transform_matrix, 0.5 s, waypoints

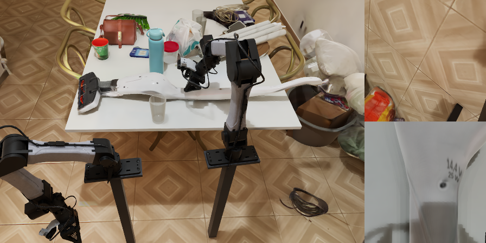R 354 -104 105, 20 54 -81, 98 -17 13, 87. L -119 405 -246, -46 -36 -82, 80 24 -55, 94. Camera -647 102 907, 68 -13 -72, -16 -99 3
right matrix: 0.066 0.978 0.199 0.354 0.822 -0.166 0.545 -0.104 0.566 0.128 -0.815 0.105; gripper: 0.087
left matrix: -0.390 0.800 -0.456 -0.119 0.904 0.238 -0.356 0.405 -0.176 -0.551 -0.816 -0.246; gripper: 0.094

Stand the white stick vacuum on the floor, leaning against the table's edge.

right matrix: 0.070 0.978 0.198 0.382 0.825 -0.168 0.539 -0.082 0.561 0.125 -0.818 0.020; gripper: 0.085
left matrix: -0.392 0.799 -0.456 -0.120 0.903 0.240 -0.357 0.404 -0.176 -0.551 -0.816 -0.246
